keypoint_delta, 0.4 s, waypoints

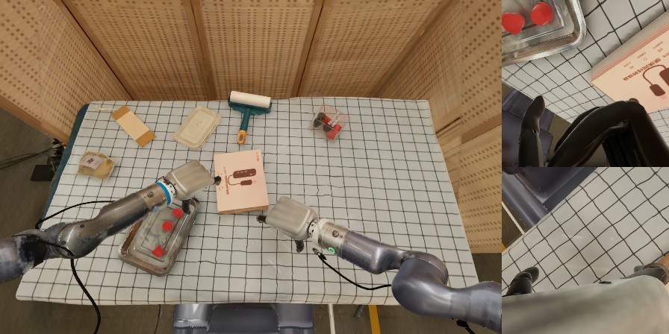R 81 617 59, -13 93 -34, -77 12 63, 106, tips -4 66 143, -4 160 140, -23 81 103, -33 82 79, -50 83 72. L -135 618 159, 27 90 -34, 63 11 77, 98, tips 23 68 140, 31 154 143, 35 78 87, 45 82 70, 57 85 57. Camera 748, 0 93 37, 100 0 0

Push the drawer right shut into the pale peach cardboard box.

done
